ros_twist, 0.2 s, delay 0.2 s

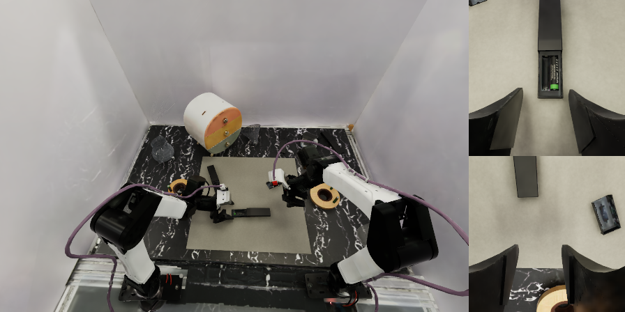R 282 -176 96, 4 56 -83, 100 -2 4, 54. L 264 41 30, 3 -92 -40, -100 -2 -4, 56. Camera -81 8 817, 62 2 -78, -1 -100 -3

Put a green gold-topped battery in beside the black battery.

right_twist: {linear: {x: 0.007, y: -0.115, z: 0.017}, angular: {x: -0.45, y: 0.02, z: -0.01}}
right_gripper: {position: 0.054}
left_twist: {linear: {x: 0.000, y: 0.000, z: 0.003}, angular: {x: 0.00, y: 0.00, z: 0.00}}
left_gripper: {position: 0.056}
